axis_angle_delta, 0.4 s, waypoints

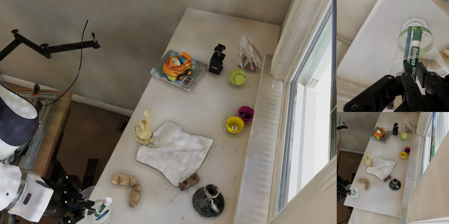R 445 -373 111, 53 11 -84, -33 94 -8, 16. Camera 656 -590 822, -3 60 -80, 100 5 0

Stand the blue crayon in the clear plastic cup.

position: -3.3 -0.4 7.7; rotation: 0.72 -0.64 0.26 1.8; gripper: 7.4
